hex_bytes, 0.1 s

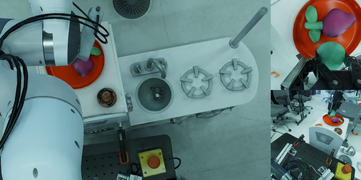R -217 914 286, -13 99 -9, -24 -12 -96, 56. Camera 967, 0 98 18, 100 0 0

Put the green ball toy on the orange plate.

8027FD822800800800D2D
